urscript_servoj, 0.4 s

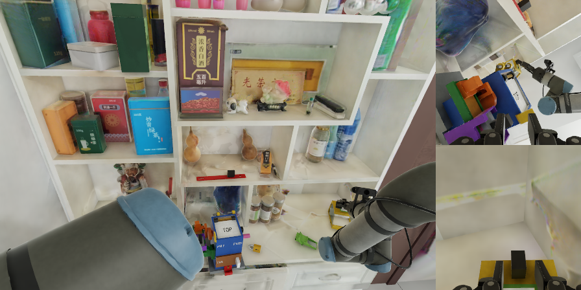R joints -96 -122 -128 38 81 6, 617 -544 105, 82 -26 -51, -30 -95 -1, 36. L joints -52 -87 -133 -107 25 89, 423 159 201, 31 -93 -20, -43 -33 84, 27. Camera -95 108 817, 86 -9 -50, -8 -100 3
servoj([-1.6697, -2.1279, -2.2348, 0.6593, 1.4078, 0.1134]) # right
rq_move(152) # right
servoj([-0.9039, -1.5142, -2.3177, -1.8612, 0.4315, 1.5581]) # left
rq_move(176) # left

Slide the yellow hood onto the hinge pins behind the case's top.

servoj([-1.6721, -2.1430, -2.2182, 0.6589, 1.4101, 0.1121]) # right
rq_move(151) # right
rq_move(175) # left
